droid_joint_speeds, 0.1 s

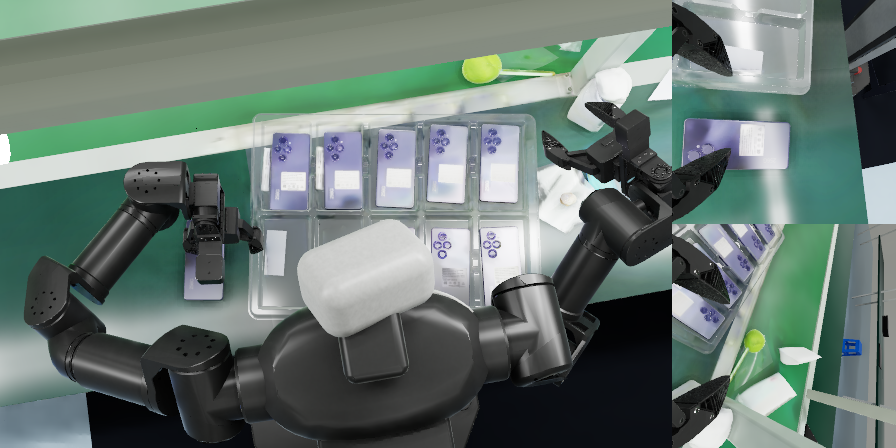R joints 3 -7 -46 -130 32 48 94, 379 -434 222, 75 33 -58, 39 -92 -2, 92. L joints -40 55 -62 -101 -27 -55 -87, 255 224 50, -26 2 -97, 14 99 -2, 92. Camera 11 47 1700, 16 -3 -99, -17 -99 0

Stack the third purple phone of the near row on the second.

[0.00, 0.00, 0.00, 0.00, 0.00, 0.00, 0.00, 0.00, -0.26, -0.72, -0.57, -0.13, -0.21, 0.98, -0.01, 0.00]
